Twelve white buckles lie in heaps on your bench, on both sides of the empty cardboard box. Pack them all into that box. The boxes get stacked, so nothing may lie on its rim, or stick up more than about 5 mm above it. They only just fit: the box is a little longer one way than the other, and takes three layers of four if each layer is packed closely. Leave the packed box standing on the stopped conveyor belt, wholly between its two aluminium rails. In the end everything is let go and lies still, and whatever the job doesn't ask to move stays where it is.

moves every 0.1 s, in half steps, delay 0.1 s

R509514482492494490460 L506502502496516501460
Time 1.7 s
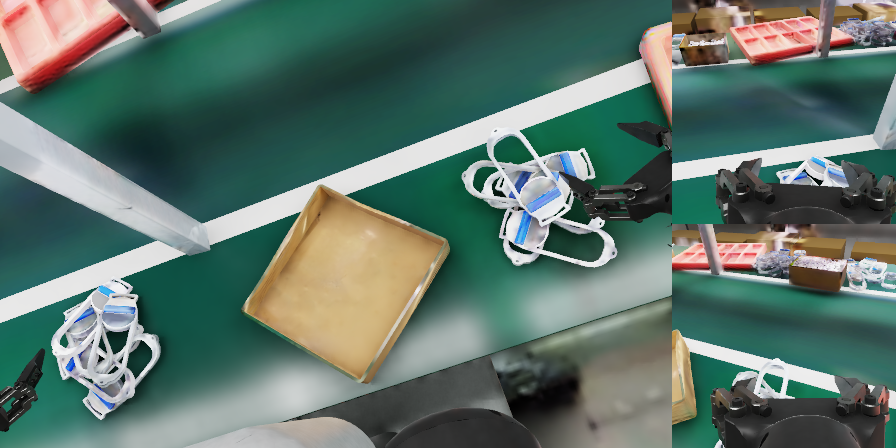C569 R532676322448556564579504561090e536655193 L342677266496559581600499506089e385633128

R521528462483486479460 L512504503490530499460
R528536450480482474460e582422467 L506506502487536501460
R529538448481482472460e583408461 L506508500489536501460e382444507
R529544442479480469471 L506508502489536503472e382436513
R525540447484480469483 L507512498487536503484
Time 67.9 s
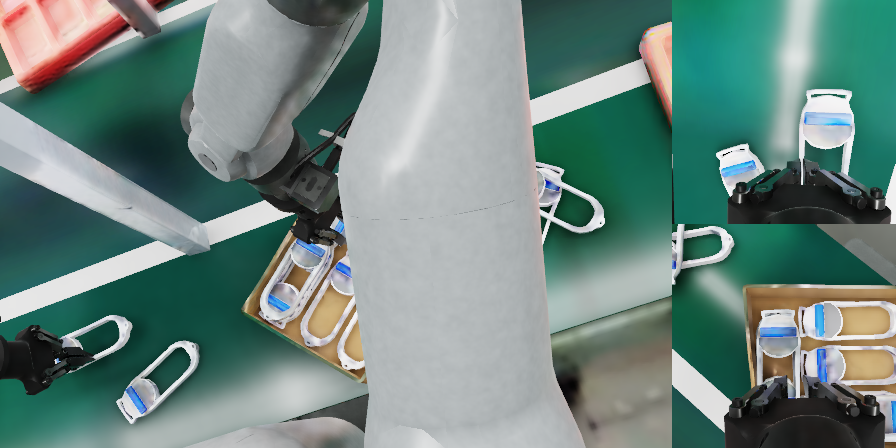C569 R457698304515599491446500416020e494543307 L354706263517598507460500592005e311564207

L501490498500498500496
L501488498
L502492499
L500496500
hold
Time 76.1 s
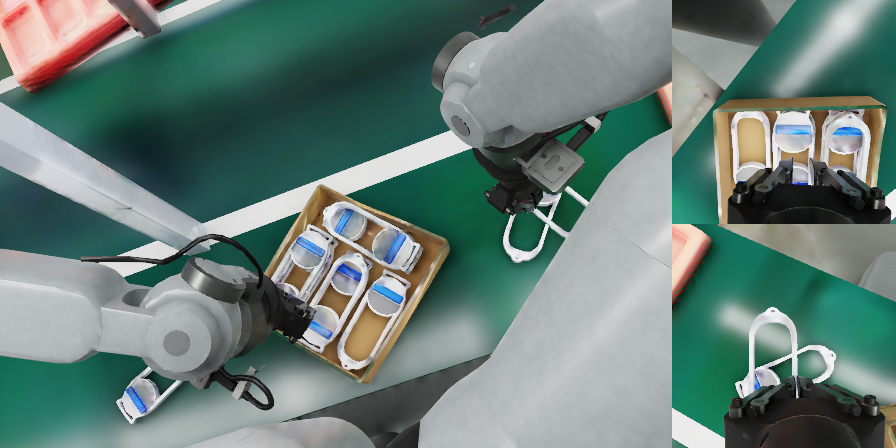C569 R518698310517598494425509435005e539540292 L441695278510598515416501554020e350590275

R441484473498534501496e459480512 L430498483500508500500
R443490474500534500496 L428500482500508500500
R440498471499532502496 L428500482500508500500
R439500466498532501496 L430500483500508500500
R440502469498534501496 L428500482498508501500e448458440
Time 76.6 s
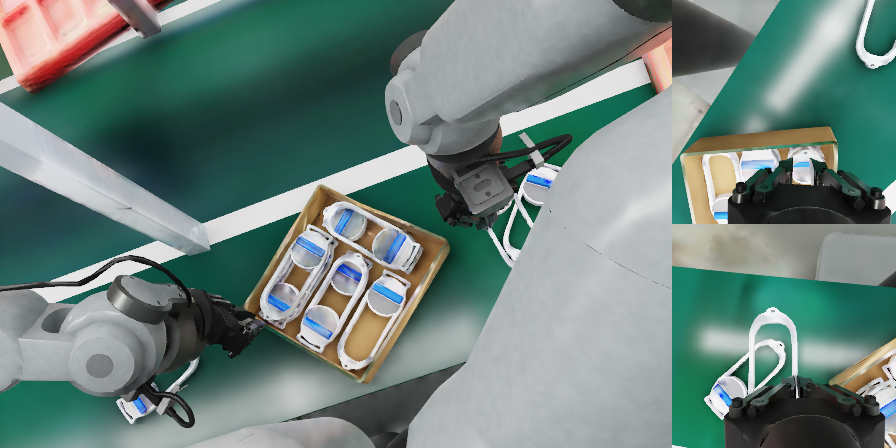C569 R503695302512599489408507462005e532536294 L424695274512598514420500561020e333584262

R440502469498534501496e492514514 L428500482498508501500e456448440
R441500467498534501496e498516514 L425498486502508501500
R435502465498536506496 L426500484500508500500
R437502464499534504496 L428500482498506501500e470448436
R439502465498534501496 L427500486499506502500e482436445
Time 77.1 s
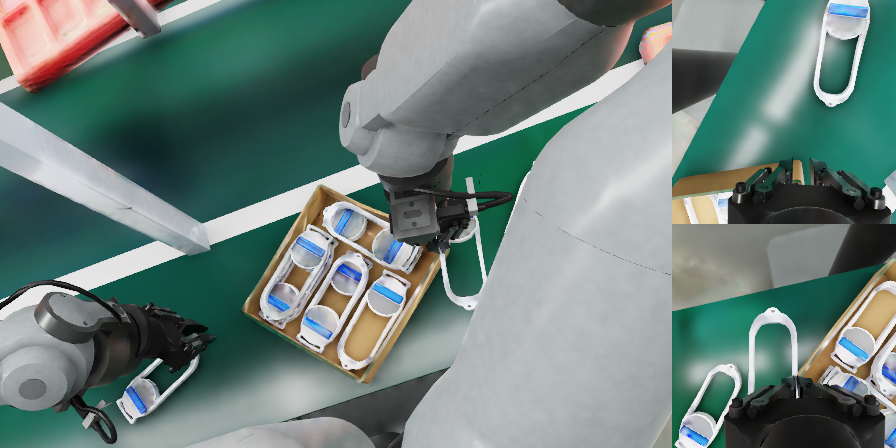C569 R487695295505599485400505494005e529539297 L406695270513598513426501567020e320575244

R439500465498534501496 L425498487501508502500
R441502467499534504496e498522516 L426500484500506500500
R439502465499534504496e502528517 L428500484500504500500e490450439
R440502463497534503496 L429500487499504502500e503438457
R461500475498518501496 L451500497
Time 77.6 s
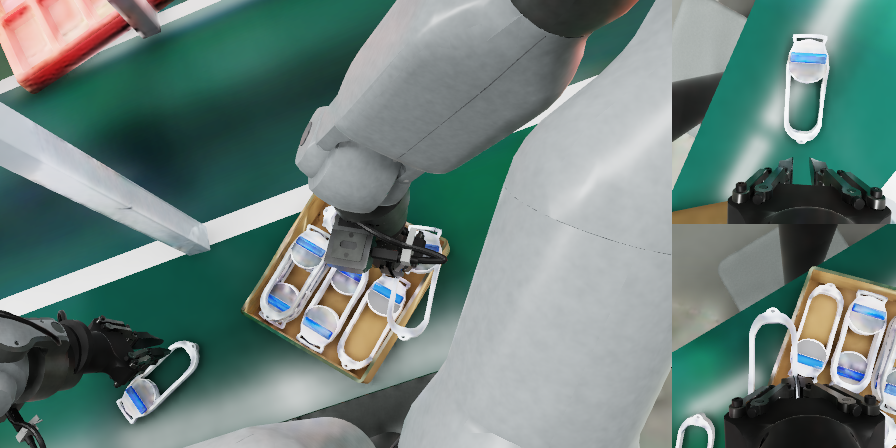C569 R472695287498599483404503527005e526542301 L388695266514598512430501572020e316563229

R466500480499514502496 L469500500500502500500
R464502482501520502496 L477500500e514466502
R465502478499518504496 L475500499e520460512
R476502483498512501496 L480500499501502502500
R480500488500512500496 L487500501
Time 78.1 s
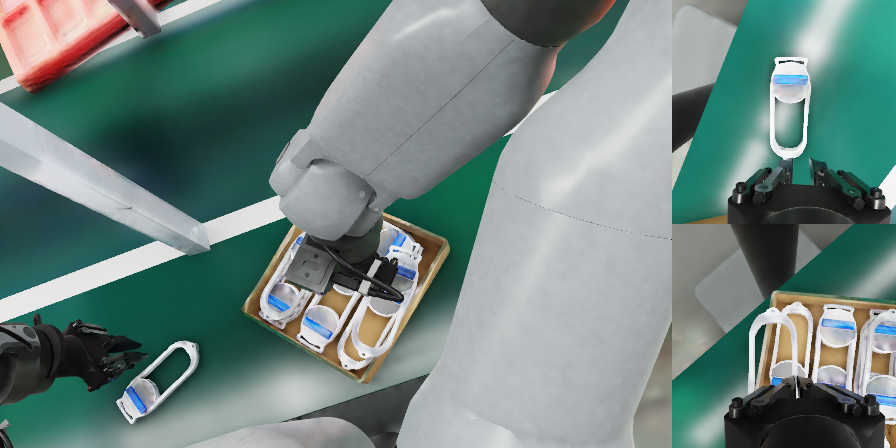C569 R463695282494598483409501542005e524546304 L381695265514598511432501573020e318554227

R480500490500512500496e504518507 L491500502
R482500489499508502496e506518508 L493500502e513482514
R484502489499508502496 L495500503e516480519
R488502492499508502496 L493500502499502502500
R489502493499506502496 L494500500
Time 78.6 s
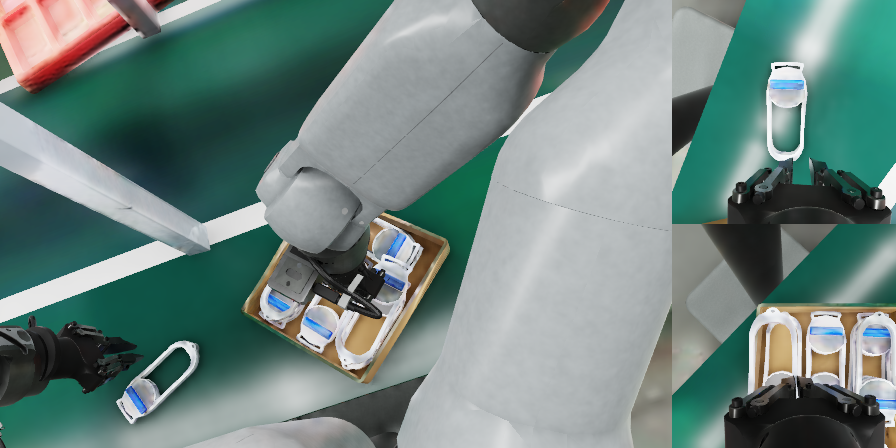C569 R459695280492598484413501550005e524549305 L380695264514598511433501574020e320551228

R489500495500506500496 L493500502
R489500495500508500496 L495500503
R491502495 L497500503
R495502496 L497500503
Le507494506
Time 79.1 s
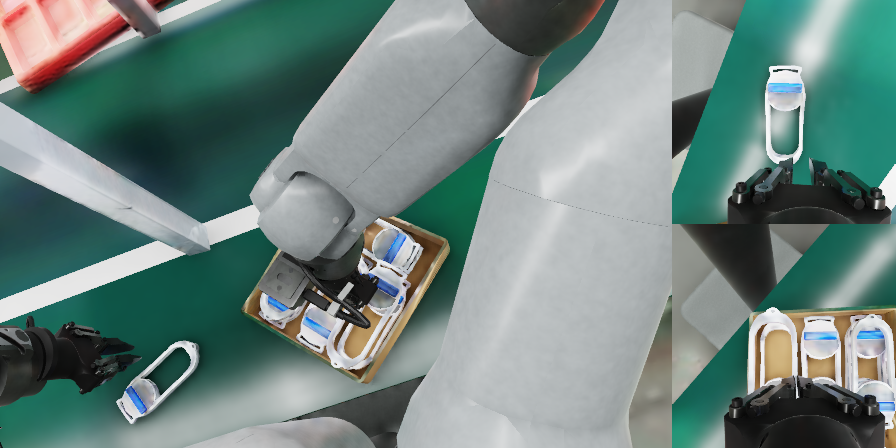C569 R457695279491598485416501554005e524550306 L379695264513599511433501574020e320550228

Le506494508
hold
hold
hold
R499516502 L490518491
R497530503 L481536485
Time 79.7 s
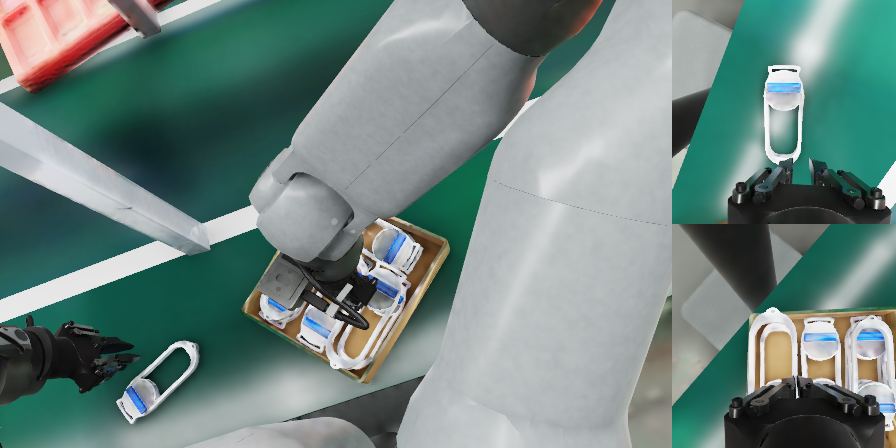C569 R457695279491598485416501554005e523551307 L378695265513598512433500574020e321551229

R501538502501498498496 L478554475
R502540499 L479558478
R502538499 L486556484
R504534499 L492554492
R504528499 L501544498
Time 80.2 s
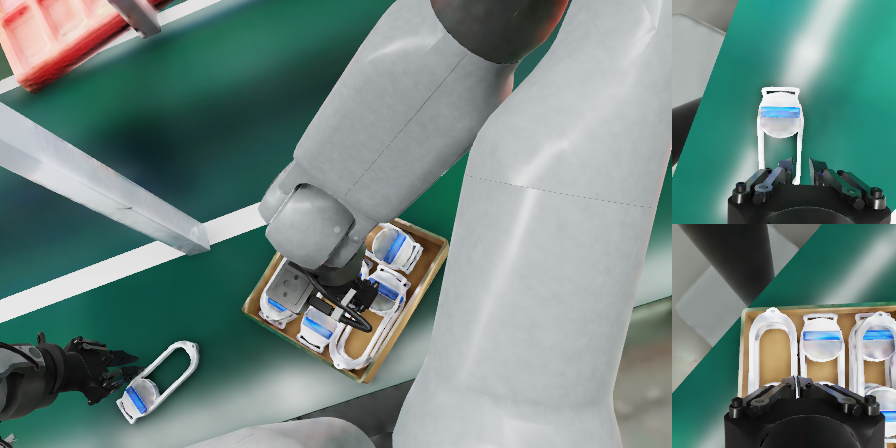C569 R456703279491598485415501553005e519557311 L374707261513598512433500574020e319558232

R504524499 L504538501
R502520501 L505528504
R502516501 L504522501
R502510501500500500514 L504512501500502500480
R504504501500500500510e487494501 L502504501500502500480
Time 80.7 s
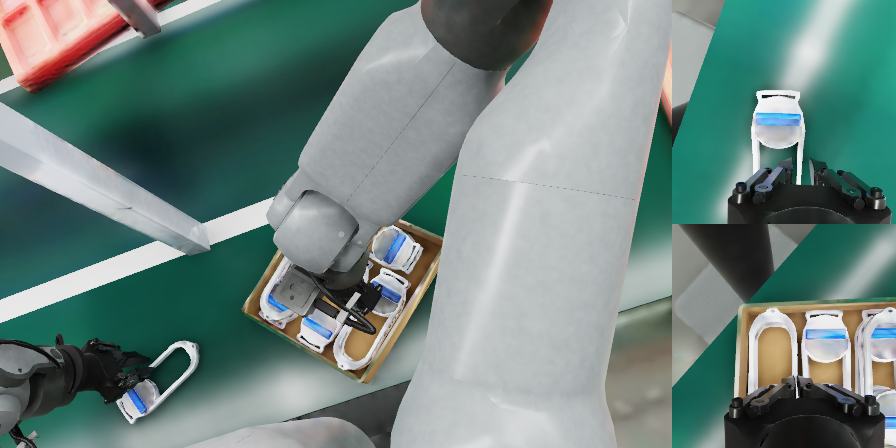C569 R456708279491598485415501553005e517560312 L374715261513599511433500574016e318565237

R501502502500500500508e488490499 L502500501500502500488
R501500502
R503476505 L502482501
R506452508 L502464501
R519442520502500501506 L506446500
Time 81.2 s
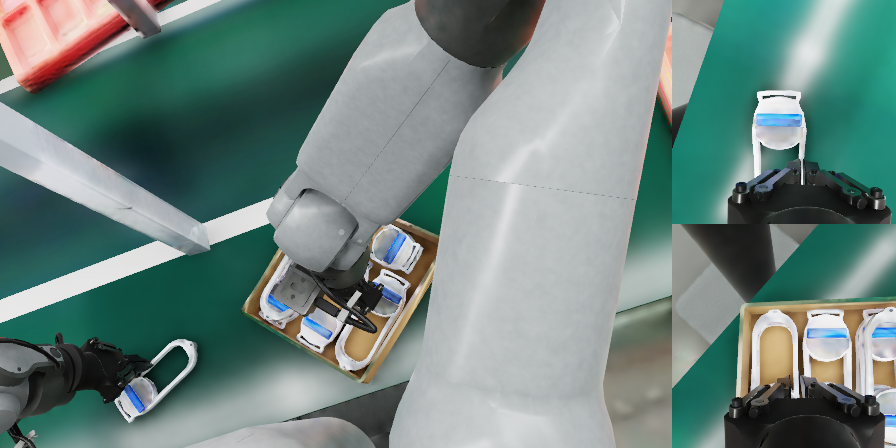C569 R457706279492598484415501553014e517557311 L374713261513599511433500575005e319564236

R533446530502500501506 L509436498501498498496
R525468523502500501505 L509458498
R509488513 L505486497
L502500494
hold
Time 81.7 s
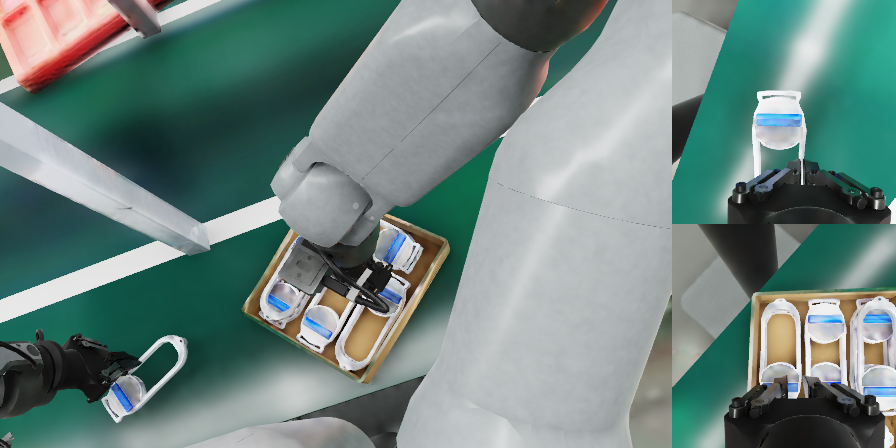C569 R461698283491599486415500553019e524549306 L375704262514598512433500574005e319556231

hold
hold
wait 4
R522494517 L513476504500498500496
R547486534 L528454506500496500496
R559488549502500501500 L548452513502496501496
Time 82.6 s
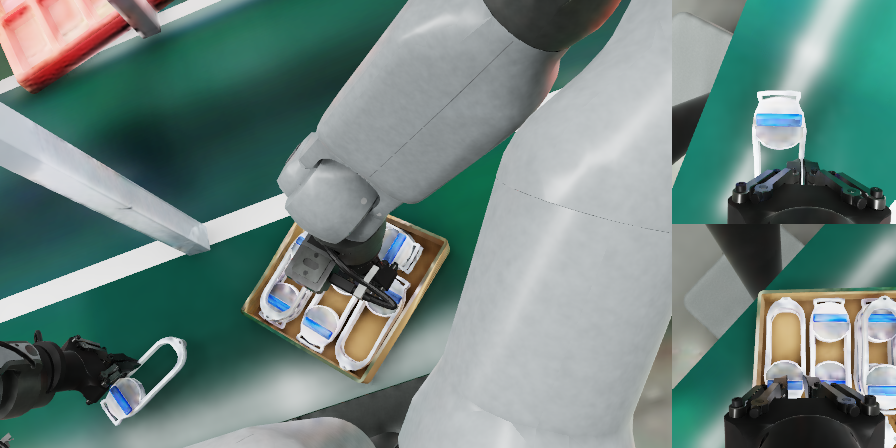C569 R464697284492598484414501551019e526548304 L377701261513598511432501573005e319555231

R558494553 L558462514
R560498552502500501500 L567476514501498498496
R560498552e557504468 L569486513501496498496
R560500552500500500500e557508468 L572496511500496500496e530518573
R556500551 L573500512500498500497e536520580
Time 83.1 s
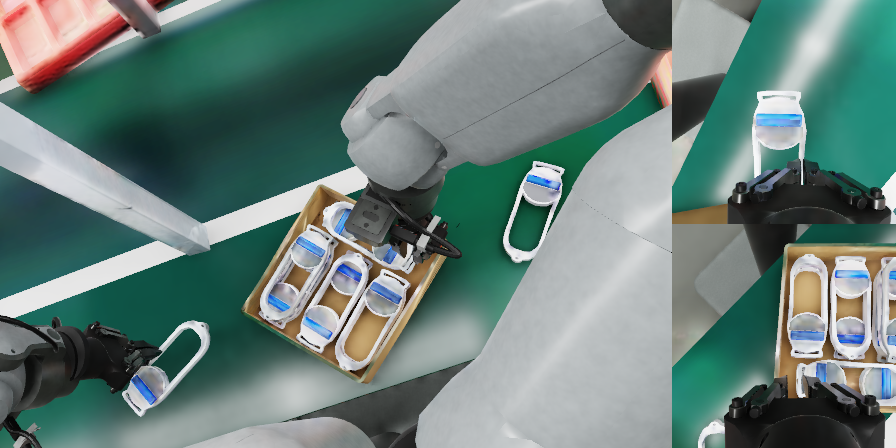C569 R479696295492598484413501549019e539545296 L390694265512598513428500569005e323555237

R560500552502500501500 L575500513501496498496
R560500552 L573500514501494498496
R560500552502500501500 L573500514501496498497
R560498552502498501500e548520470 L574500516501496498497
R563500551e552528469 L572500518500494500497
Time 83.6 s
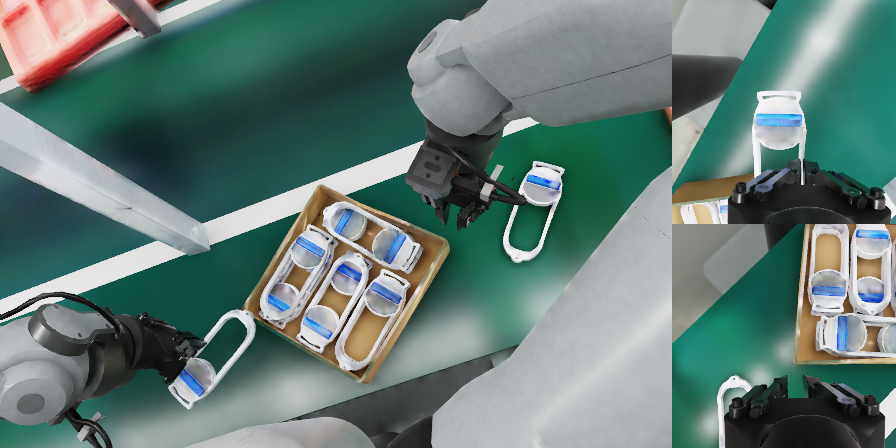C569 R494696306492598484411501546019e548546290 L408694268511599513424500565005e332561255

R556500551501500502500 L572502518502494501497
R557502549 L574502518502494499497
R559504549502500499500e539530478 L574502516501494498497
R553506542502498499500e541538478 L574500518501494498497
R535506537 L574500518502494499497e543546541
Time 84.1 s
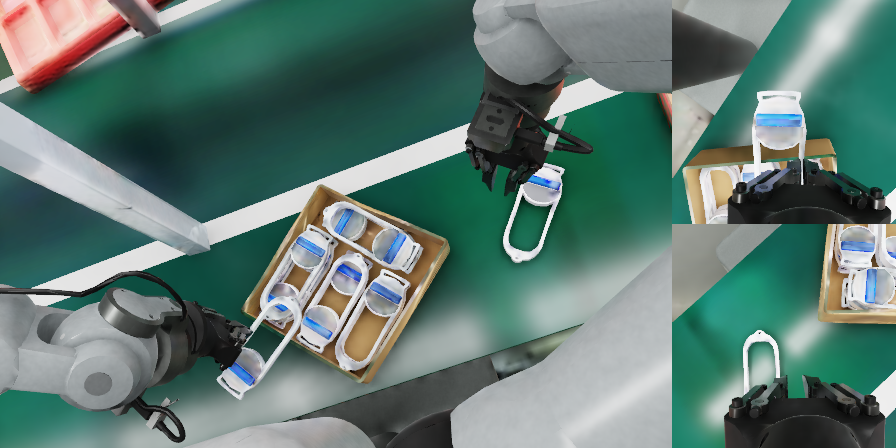C569 R509696316493598484410501544019e558552284 L425694271510599514420500560005e346567270

R529506531501500502500 L572500518502494499497e538554535
R526506526e519526491 L575500514499494498496
R520508518500498500500e522530489 L574500518501494498496
R513508514 L573500520e540558528
R506504508 L547500511e511562511
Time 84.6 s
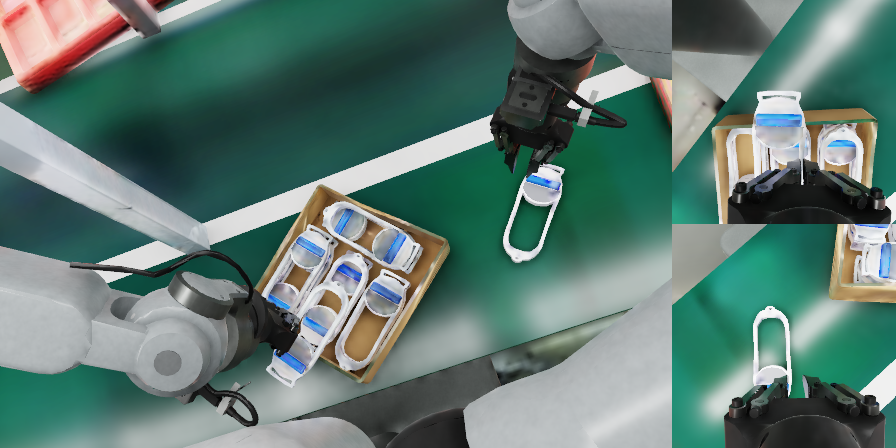C569 R516697322493598484409500542019e563558281 L441694275509598515417499556005e357576279

R505502505 L542502507499496498496
R505502505 L541502509
R505504505500498500500e512518493 L545500510e522548510
R503502505e515520492 L531500509e506552502
R499502504 L528500504499498498496
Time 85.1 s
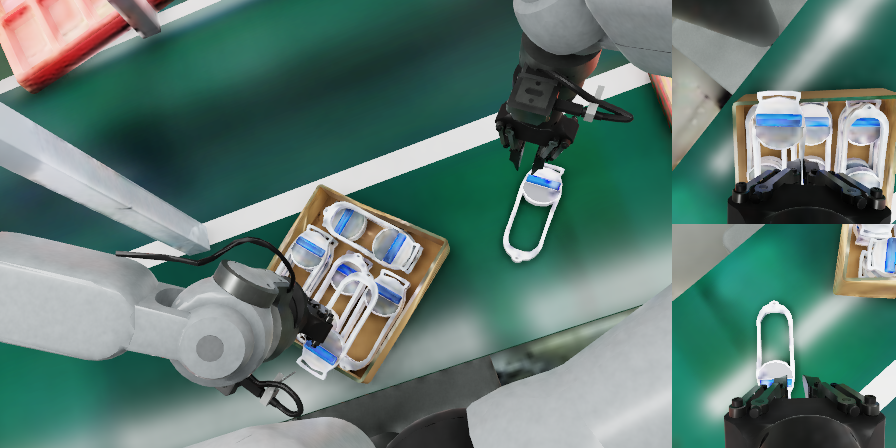C569 R517698323493598484409500541019e564560281 L451694277508599515416499555005e362587282

R501502504 L523500506
R501502502 L524500504
R501502502 L520500503500498500496e512522503
L517500505e508522502
R501500504 L516502500
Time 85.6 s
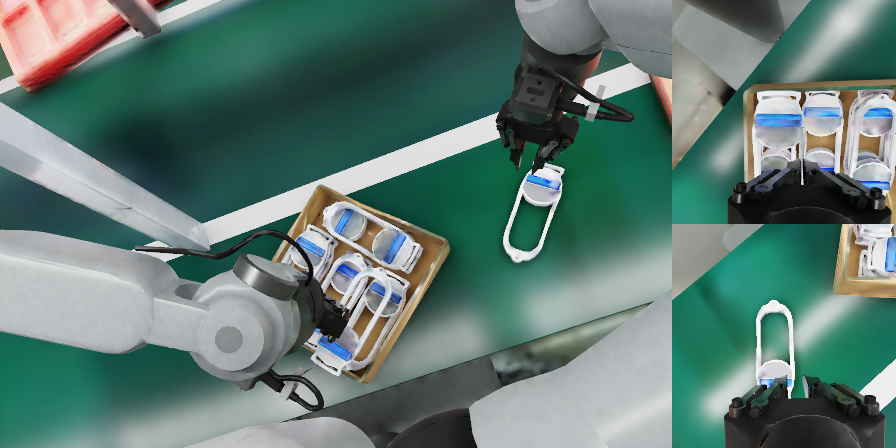C569 R517698323493598484409500541019e565562280 L455694278508599515415499553005e365592283

L514500502
Re508508494 L514500502
R500500500e508510494 L514500502
R502502501 L508500500
L506500500
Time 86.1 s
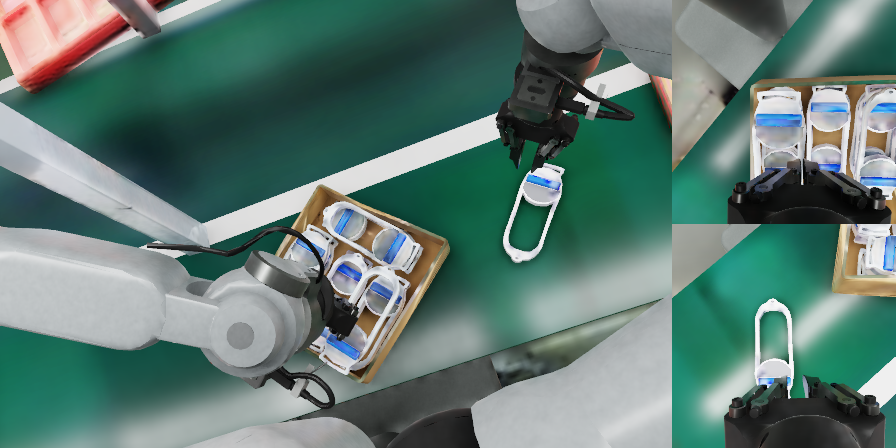C569 R517698324493598484409500541019e566563280 L457694279509599515415499553005e367594283

L504500501
L504500501
L504500499
L504500499
hold
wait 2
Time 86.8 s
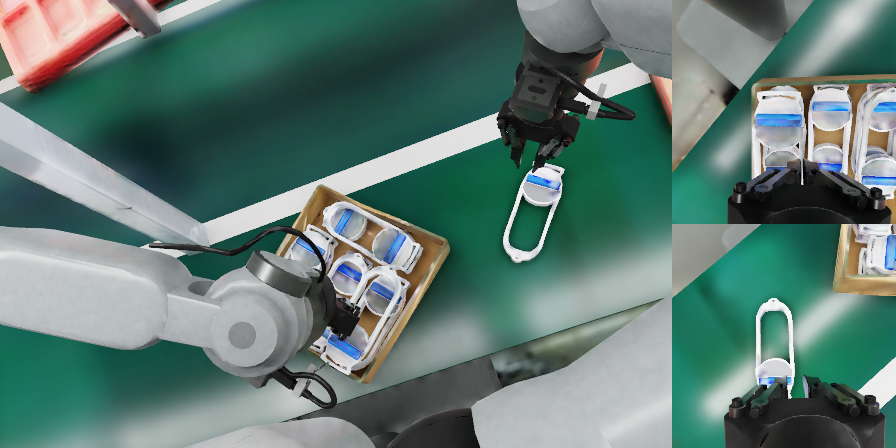C569 R518699324493598484409500541019e566563280 L458694279509599515415500553005e367594283

R495514486 L501510498
R489530472 L499520498
R484544460 L497526497498498499497
R484548460499500502500 L498526499
R488548470e502524509 L498524501
R490546476 L498522501
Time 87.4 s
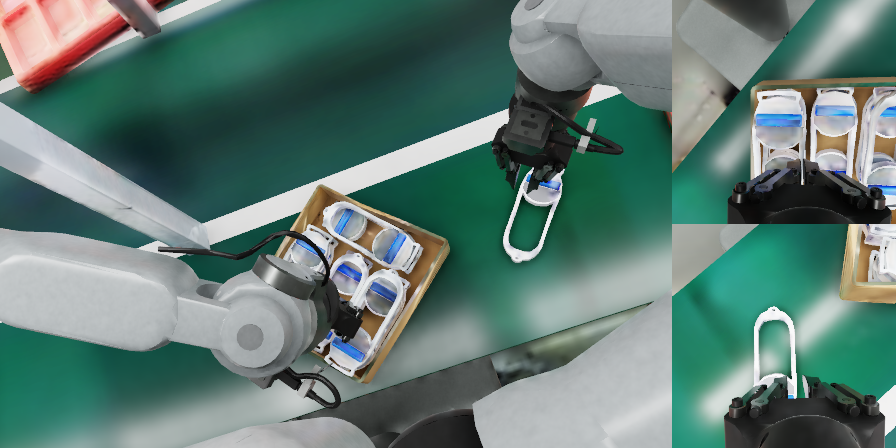C569 R516707318493599485409500541019e566566281 L458699278509599514415500553005e367597283

R494540486 L498518499
R499534489 L500516500
R499526496 L500512500
R499520498 L500510500
R498510499500498500481 L499506502500500500514
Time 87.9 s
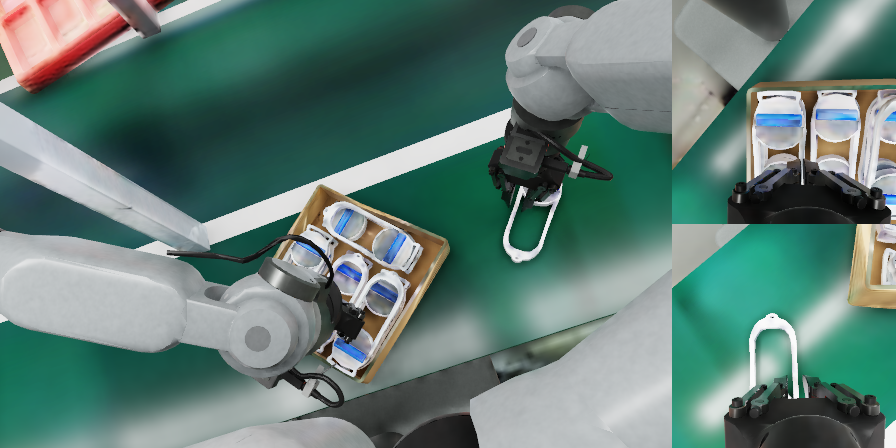C569 R514715315492598484409499541019e565570285 L458703278509599514415500553005e368599283

R500504500500498500481 L500504500500500500511
R498500501500500500488 L500502500500500500508
hold
R499480502 L496478499500500500506
R499460502 L495456496500500500506
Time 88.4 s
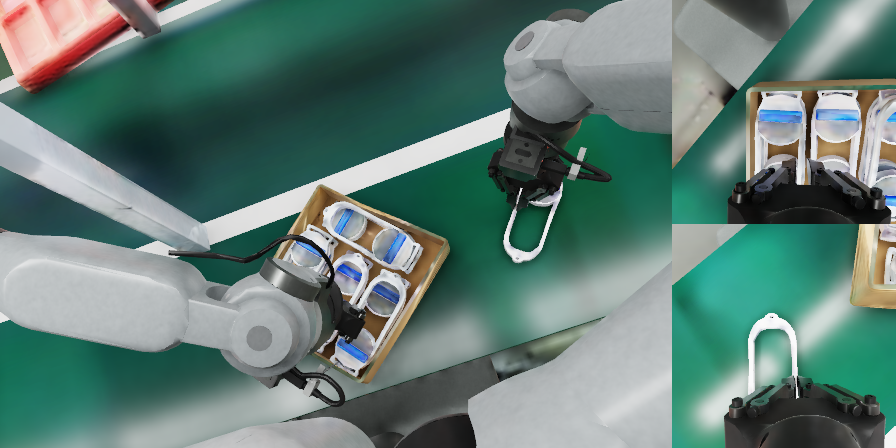C569 R515716315493598484409500541005e564570285 L458703278509599514415500552015e367599283

R492440500 L474448495500502500505
R486430498e535498447 L455454490
R485452502e527504462 L467474493
R486482505 L491490495
R496498499
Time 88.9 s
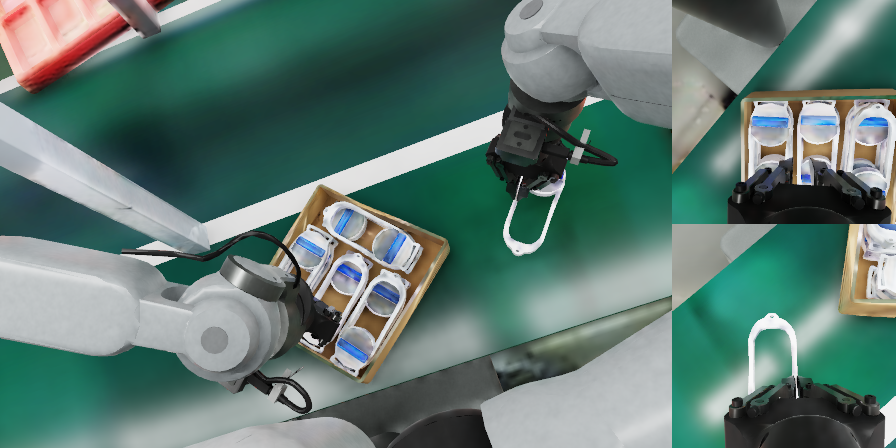C569 R514704315493598484409500541005e569569277 L452694277509599513415500553020e361593281

hold
hold
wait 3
R483476493500502500496 L473494493499502502500
R468452487 L445490487
R446452485501502502496 L432492483498502501500
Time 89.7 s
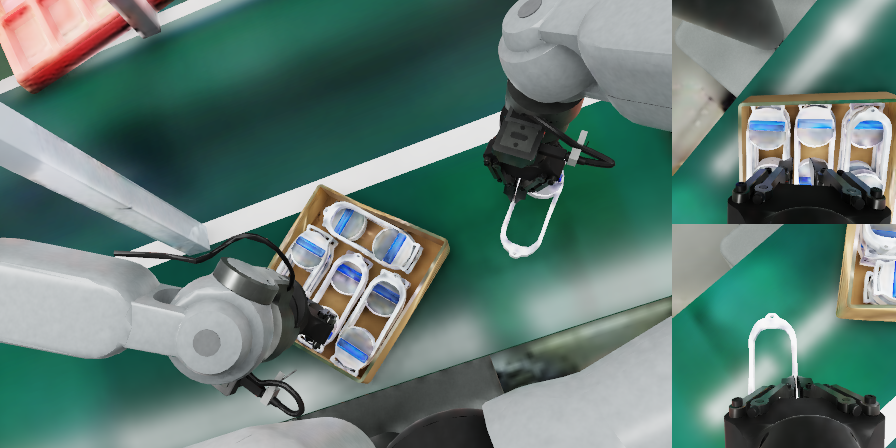C569 R512701313493598483409500542005e570568277 L449693276508599513416500554020e358591280

R436464482501504502496 L433496481495502503500
R434480476 L432498483
R433490473501502498496 L431500485498502501500
R431498471 L433500481497504503500
R432500469500500500496e463490544 L433500481497504503500
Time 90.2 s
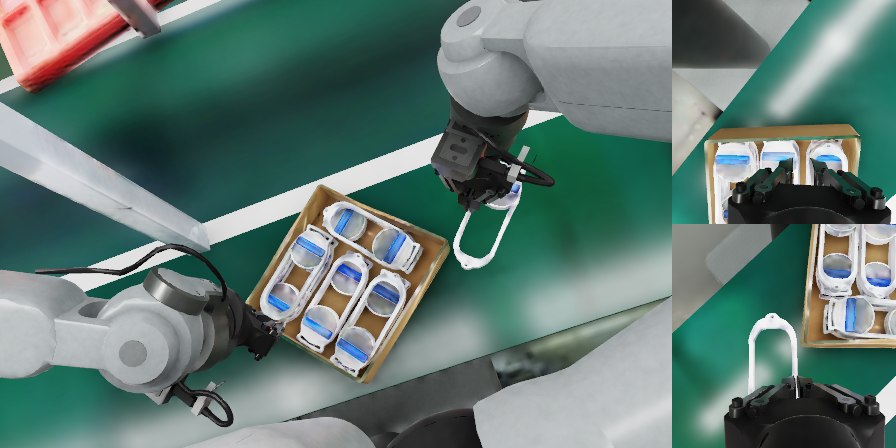C569 R496695308491598485411499546005e566564281 L431692272507599510417500555020e342586270

R432500469500502500496e463494544 L433500481495504503500
R430500468 L430500483
R429500470498502499496 L433500486498502501500
R431502471 L433500481497504503500e462454450
R429502470501500498496 L432500483497502503500e469444454
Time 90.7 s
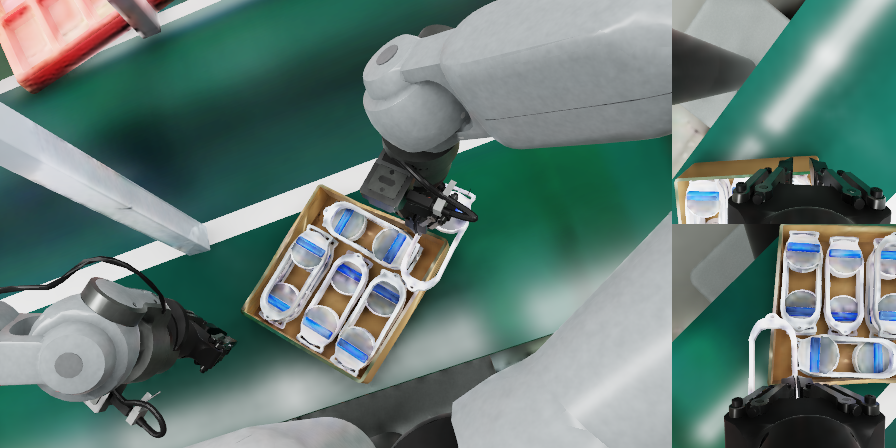C569 R479695301490598485413499549005e555561291 L415692268505600507419500558020e329581257

R430502468501502498496 L430500485497502503500
R430502466e446510545 L430500483495502503500
R430502468498500499496e445514543 L432500483495502503500e474456443
R428502468498502499496 L431500485497502503500e481446447
R427502470 L428500484
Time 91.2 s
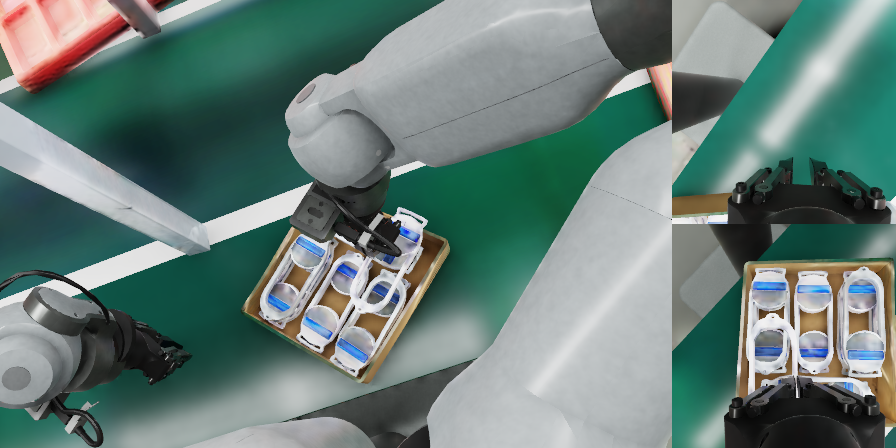C569 R462695295491598485415500552005e542562302 L398692264503600503420500561020e321571243

R427502470500500500496 L428500482497502503500
R431502471 L434500482e487462442
R455502481 L459500491e507452483
R468502487500500500496 L460500493
R473502493 L460500493499502502500
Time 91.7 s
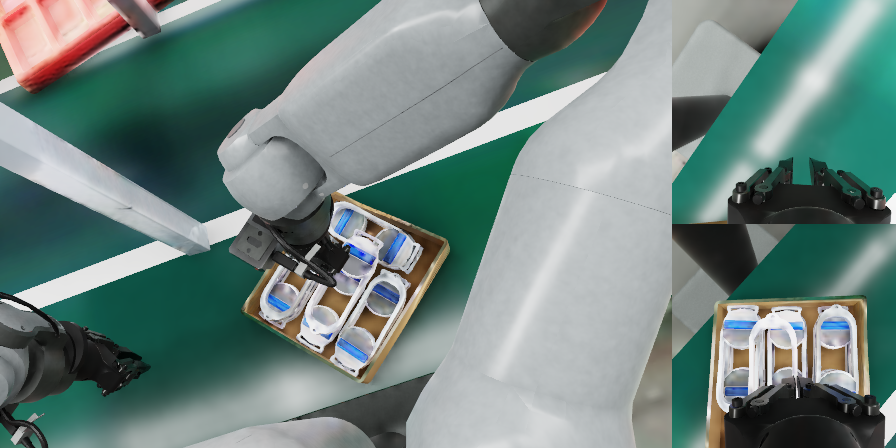C569 R448695288491598485415500553005e528563310 L383692260501600502421500562020e317562230

R473500493 L459500491e505466481
R481502495 L472500496e519454505
R487502496 L472500496499500504500
R490502499502502501496e479486502 L476502496
R490500499e479482502 L480502499e518466509
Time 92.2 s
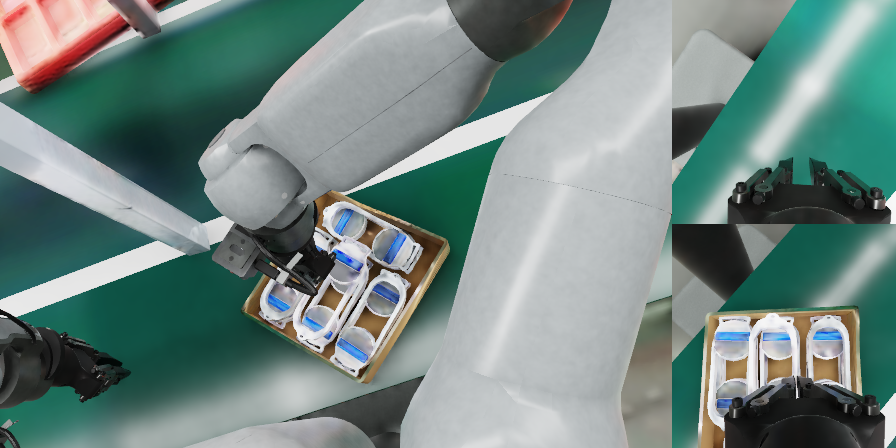C569 R444695287491598485416500554005e524564312 L376692258500600501422499562020e318555227

R496500501 L484500500e528456520
R496500499 L482500499
R496500501 L484502498
R494500500 L488500499e529464524
R494500500e481484501 L487500501e538456533
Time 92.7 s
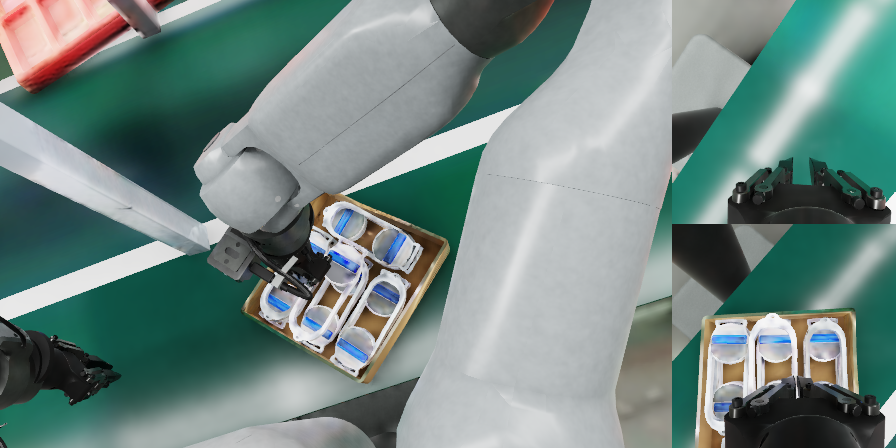C569 R443695286491598485416500554005e521562312 L373692257500600501422500562020e321549228

R494500500e479480500 L484500500
R497500503 L492502500
Le508492508
Le508492508
hold
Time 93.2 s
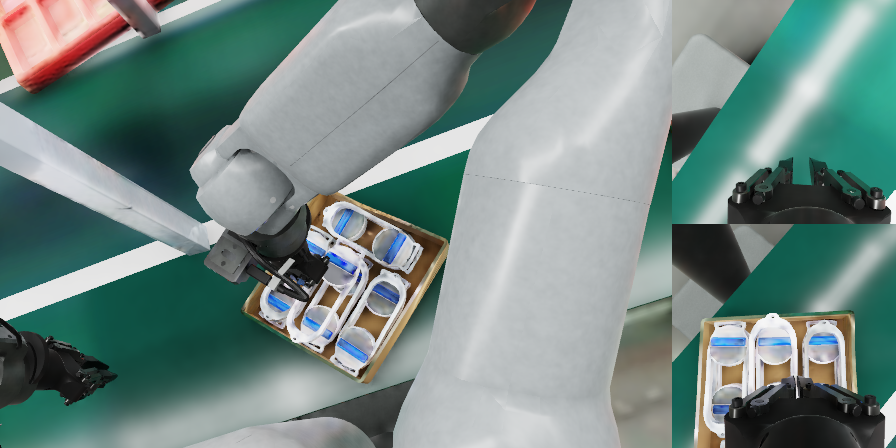C569 R442695286491598485416500554005e519560312 L371692257500600501422499562020e326543232

hold
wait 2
R500518500
R500536500498498501496
R503542497
R503538497
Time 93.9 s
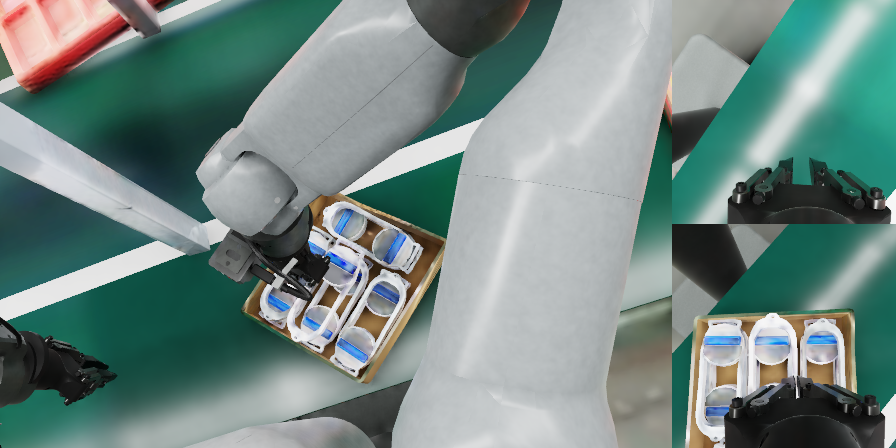C569 R442699287490598485416499554005e517562313 L371692257500600501422499562020e327543232

R501528496
R501522496
R501512498500500500514e483496502
R501506496500500500510e484490500
R502502499500498500508
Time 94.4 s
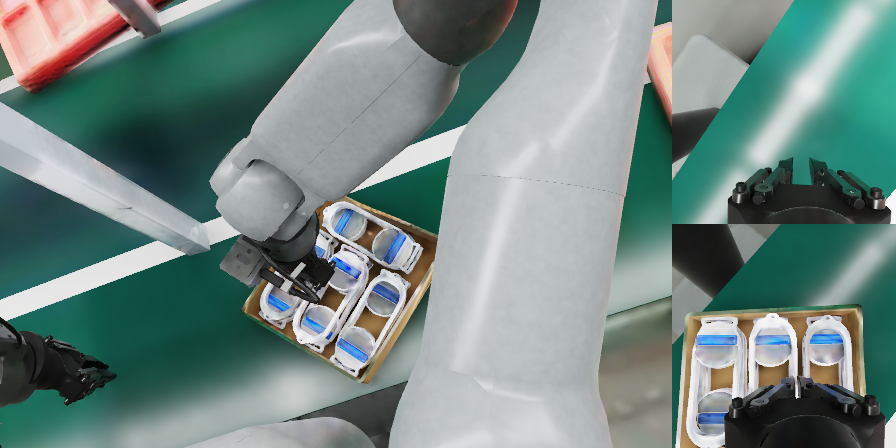C569 R442704286490598485416500554010e515565314 L371692257500600501422499562020e327543232

R501500498
R502478501500500500506
R503456503501500498506
R512440508502500499505
R522438510
